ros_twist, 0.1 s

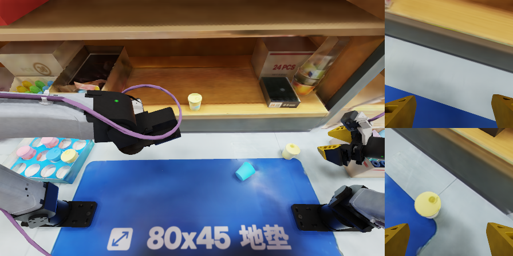R 195 -417 125, 58 53 -62, 69 -72 4, 72. L 207 159 146, 63 19 -75, 33 -94 4, 72. Camera -82 -3 555, 60 2 -80, 1 -100 -1

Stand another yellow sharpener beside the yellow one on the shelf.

right_twist: {linear: {x: -0.025, y: 0.009, z: -0.063}, angular: {x: 0.00, y: -0.04, z: 0.28}}
right_gripper: {position: 0.072}
left_twist: {linear: {x: -0.033, y: 0.136, z: -0.031}, angular: {x: 0.02, y: -0.05, z: 0.41}}
left_gripper: {position: 0.072}
